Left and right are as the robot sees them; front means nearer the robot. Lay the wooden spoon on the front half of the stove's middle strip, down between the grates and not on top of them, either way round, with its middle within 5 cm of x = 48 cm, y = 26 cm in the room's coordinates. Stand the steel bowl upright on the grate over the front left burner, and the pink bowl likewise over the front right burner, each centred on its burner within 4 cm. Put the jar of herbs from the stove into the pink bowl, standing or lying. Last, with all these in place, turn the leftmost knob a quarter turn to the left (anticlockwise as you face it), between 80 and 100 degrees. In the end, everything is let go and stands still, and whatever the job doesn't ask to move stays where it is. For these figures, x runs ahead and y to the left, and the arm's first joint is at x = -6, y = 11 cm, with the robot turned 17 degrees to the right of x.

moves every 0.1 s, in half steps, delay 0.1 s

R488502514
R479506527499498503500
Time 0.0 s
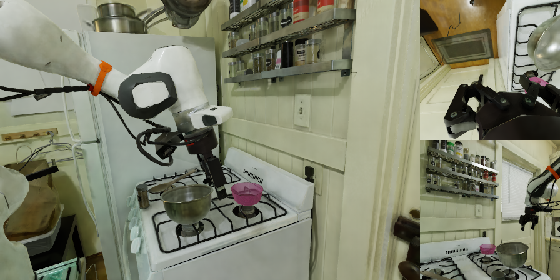C513 R501568376524597504475502597087e375472341

R462508547
R448510562501498506500
R436510569499500507481
R430508570499500507481
R427506569501500508484
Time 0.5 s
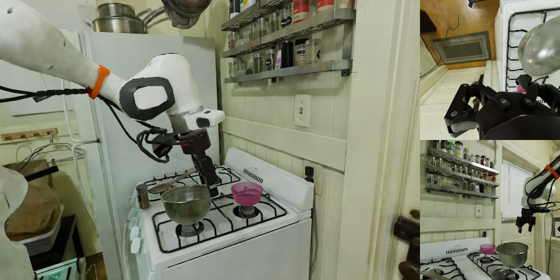C513 R495571385522597503472503596080e374472342

R426506567501500508494
R428506566501500508500
R428506566500500509500
R428506566500500509500
R428506566500500509500
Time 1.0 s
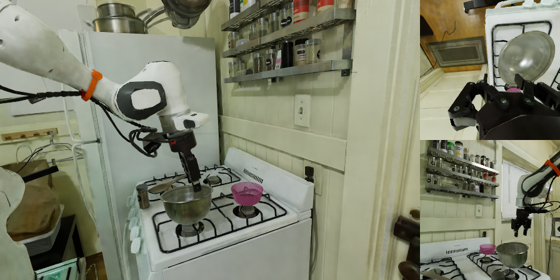C513 R484574399518598503470503595068e372473343

R428506566501500508500
R429506568501500508500
R429508568500500509500
R431508567500502509500
R431510567500502509500
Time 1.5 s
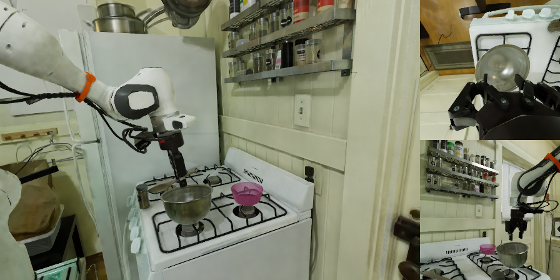C513 R472576413514599503467502594068e371473344

R434510568500500509500
R436512569498500510500
R437512571498500510500
R439510575498500512500
R440508578498500512500
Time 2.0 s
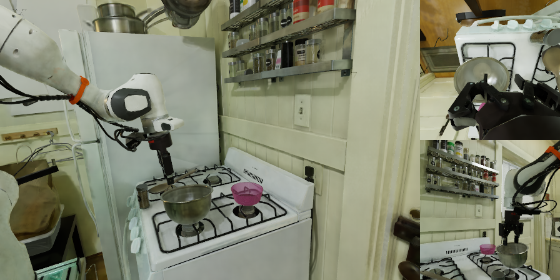C513 R460579425511599502465502594068e372473345

R440506578498500512500
R441506580498502512500
R439508581497502512500
R441508576497502512500
R457504558498502512500
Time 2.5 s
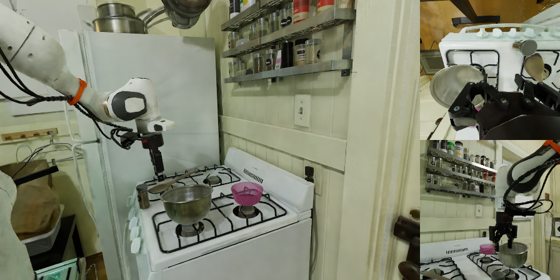C513 R449581438507600501463502593068e375472349

R463502551498502512500
R469500544498502510500
R468500542500502509500
R469500539499502507500
R474498531499502507500
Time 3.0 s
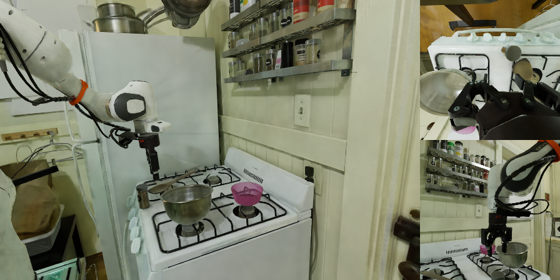C513 R443583446504600501462501593068e379472352

R479496527499502507500
R482496523499502507500
R482496523499504507500
R482496523499504507500
R480496524498504505500
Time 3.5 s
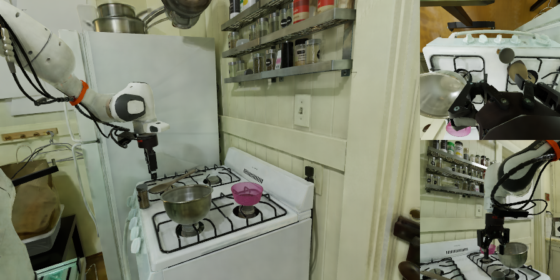C513 R440584450503600501462500592068e380472354

R481496521498502505500
R485494515498502505500
R490494511498502505500
R494492507498504505500
R494492507498504505500
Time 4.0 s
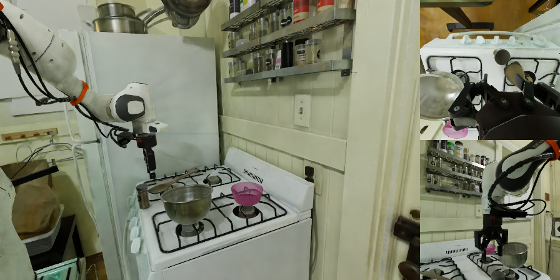C513 R438584452502600501461500592068e382473355

R494492507
R493492505
R496494506
R495496504
hold
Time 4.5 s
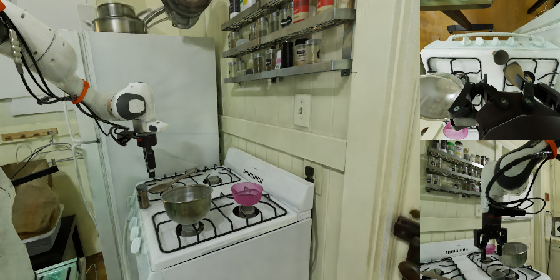C513 R437583453500600500462500593068e382473356

hold
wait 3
R489504494
R476508491
R466516486
R459522481
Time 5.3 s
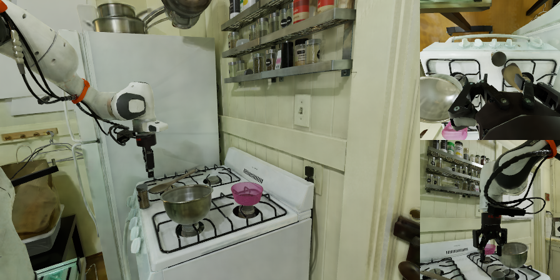C513 R435584454499600500463500593068e382473356

R459530476
R464532476
R476542480504500494500
R486548482505500491500
R494558485504500494500
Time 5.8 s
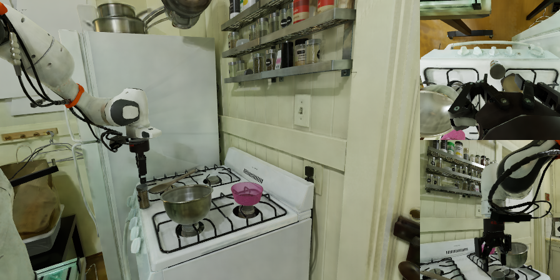C513 R428589452497600498463501593068e381473356

R500564489504500494500
R504560494504500494500
R507556495504500494500
R509544496502498495500
R511534495501498493500
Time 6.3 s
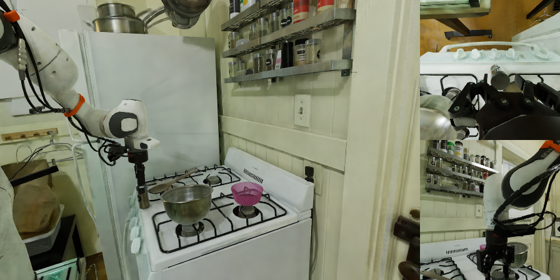C513 R426598451497600499464500593068e383473358

R512526497501498493500
R512520497502498490500
R511516495502498490500
R512514493502498490500
R512512493500498491460
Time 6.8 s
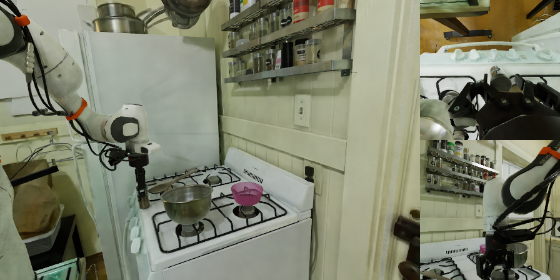C513 R426602451496600499464499593068e386473360

R512510493501496493460
R513510494501496493460
R513508494501496493460
R513508494501496493460
R510508493501498493460
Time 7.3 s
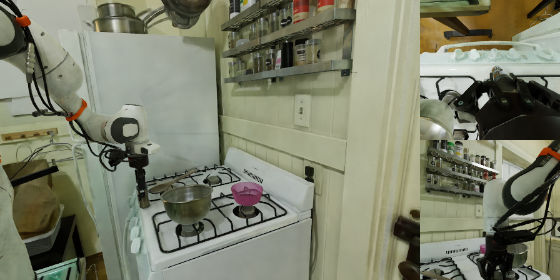C513 R426603451497600499464500593044e386473360

R508490492502498495460
R505474491500500496460
R509450490
R513426490501498497490
R523406488499496498490
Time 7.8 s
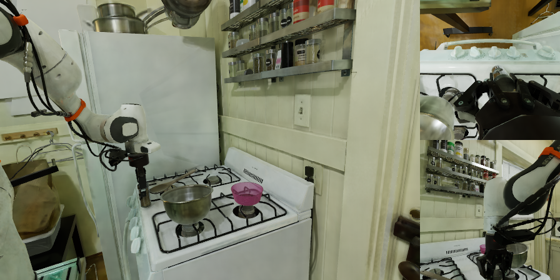C513 R428601451500600500463500593044e384473359

R532394488500492500490
R547396488499490503490
R557406486500490504490
R566420487501488506490
R572430486501488506490
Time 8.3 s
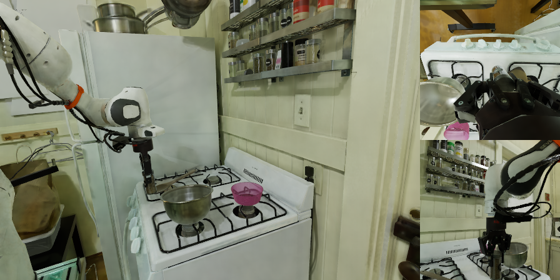C513 R436586449503600500461501592044e380472354

R577438486501488506490
R581444487501486506490
R584450488498486505490
R587456491498486505490
R590462492498486505490
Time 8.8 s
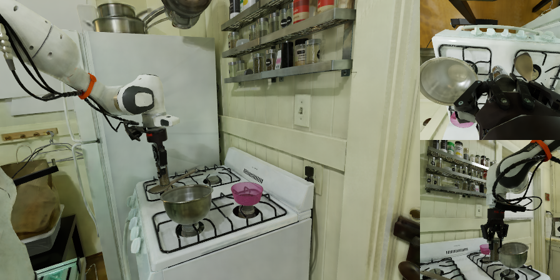C513 R451577446502600501457500590044e382472354

R593466493498486505490
R595470492498486505490
R595472492498486505490
R595474492498486505490
R595476492498484505490
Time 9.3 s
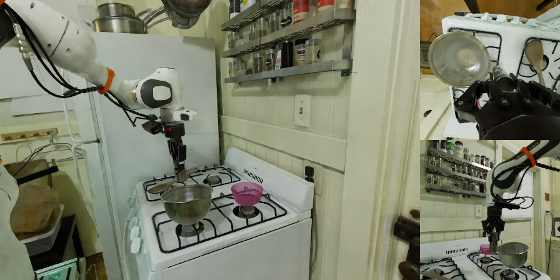C513 R469574443502600501453500588044e390473357

R596476491498484505490
R596478491498484505490
R598480490498486505490
R599484492498486505490
R599486492497486503490
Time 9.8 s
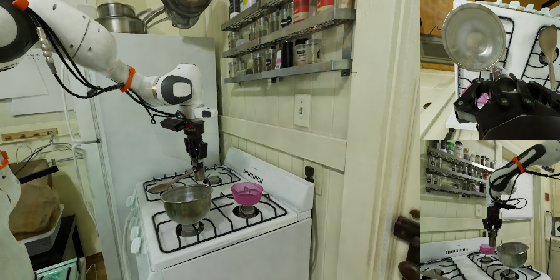C513 R484572440502600501449500586044e399475360

R599488492497486503490
R599490492498486505490
R599492492498484505490
R599496492498484505490
R599498492498484505490
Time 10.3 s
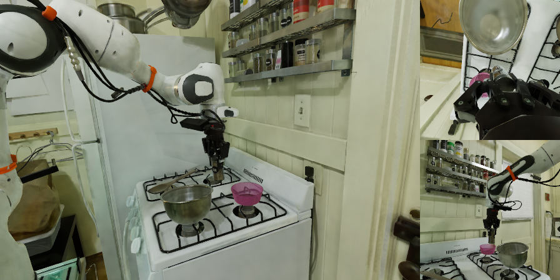C513 R504573437502600500445501583044e411479363

R599504492500486504490
R595506494499486503490
R571502498499488503490
R558504499497488503490
R548504501497488503490
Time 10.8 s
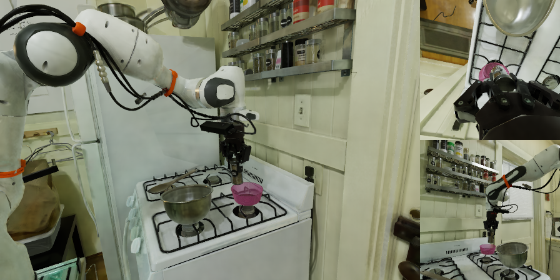C513 R519576435502600501441500581044e422485366

R545504498499488503490
R540504498499490503490
R532498497499490503490
R525498498499490503490
R519498498499490503490
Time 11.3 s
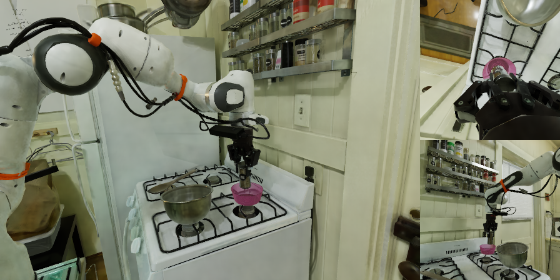C513 R526580435501600500439500580044e428489368

R517498499499492503490
R516500497499492503490
R519500498499492503490
R516498497498492501490
R514494498498492501490
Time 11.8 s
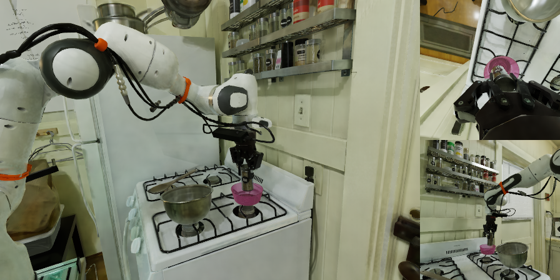C513 R528583434500600500439500579044e430491369

R511490500498492501490
R509486500500492500490
R509484500500492500490
R507484501500492500490
R507484501500492500490
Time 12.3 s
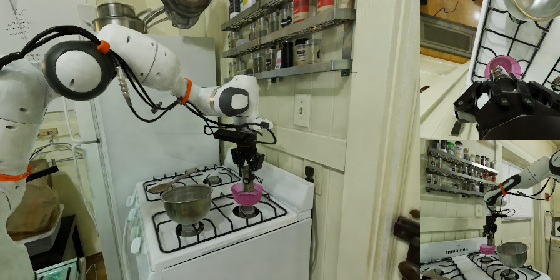C513 R529584434500600500438500579044e431491369

R504488500
R502492499
hold
hold
R497502503
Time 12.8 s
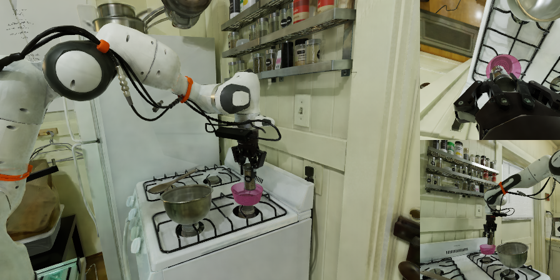C513 R530581434501600500436500577044e431491369

R497502503
hold
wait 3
R499514507
R502530514499502503490
R503548516
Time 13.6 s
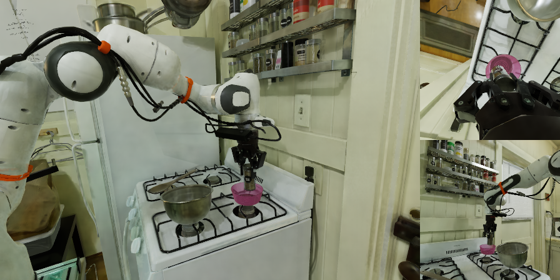C513 R530582434500600499435501576044e431492370

R505560515
R505558511
R508548509
R509536507
R509526505502504495490
